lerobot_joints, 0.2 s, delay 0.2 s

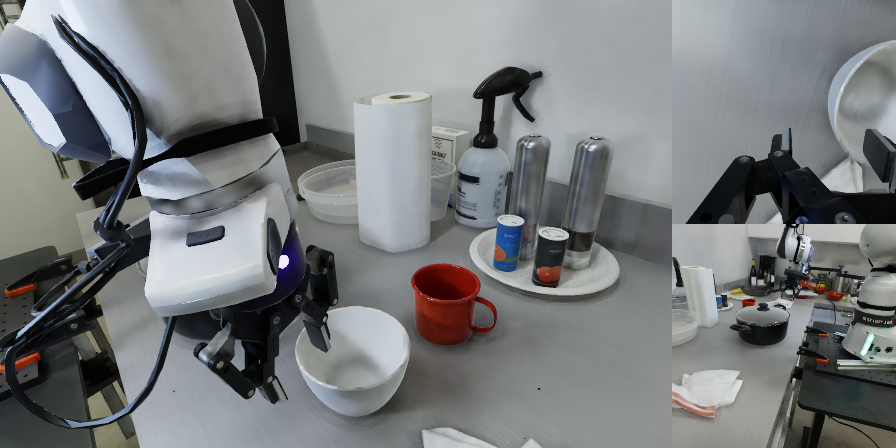R joints -37 23 -12 -128 30 153 2, 374 -419 118, 18 5 -98, 96 22 19, 58. Camera 262 -668 396, 50 74 -44, 80 -59 -9
{"j1.pos": -37.4, "j2.pos": 23.1, "j3.pos": -11.9, "j4.pos": -127.6, "j5.pos": 30.1, "j6.pos": 153.4, "j7.pos": 2.1, "grip.pos": 66}

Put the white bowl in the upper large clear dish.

{"j1.pos": -37.8, "j2.pos": 21.9, "j3.pos": -10.1, "j4.pos": -128.9, "j5.pos": 32.4, "j6.pos": 154.5, "j7.pos": 0.5, "grip.pos": 66}
